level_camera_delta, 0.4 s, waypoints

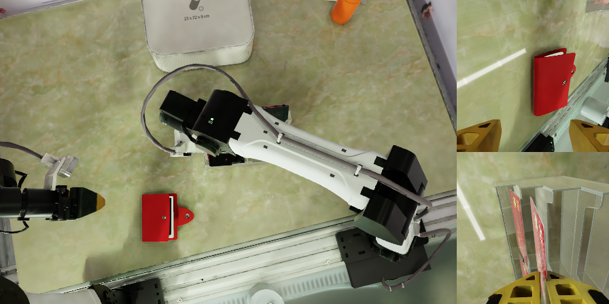R -4 694 137, 5 99 10, -7 -10 99, 1. L -287 722 11, 72 70 1, 70 -72 3, 50. Camera 808, 0 99 17, 100 0 0

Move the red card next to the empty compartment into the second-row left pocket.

R501507502501501497499 L500500500500500500501
